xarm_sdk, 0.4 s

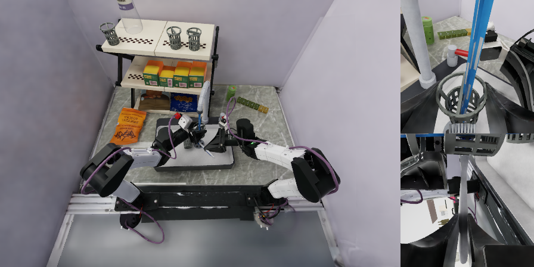R 209 -23 160, 14 95 -27, 3 -27 -96, 12. L 304 3 187, 58 -81 8, -81 -57 11, 57. Camera -131 33 864, 51 -3 -86, -3 -100 2
right.set_servo_cartesian([208.6, -23.0, 159.6, -105.6, -3.9, -7.2])
right.set_gripper_position(122)
left.set_servo_cartesian([303.5, 3.1, 187.0, 53.6, -82.2, 71.8])
left.set_gripper_position(560)

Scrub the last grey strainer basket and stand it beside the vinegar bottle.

right.set_servo_cartesian([202.7, -25.7, 160.3, -105.5, -4.5, -7.5])
right.set_gripper_position(0)
left.set_servo_cartesian([303.6, 3.1, 187.0, 53.6, -82.2, 71.9])
left.set_gripper_position(439)
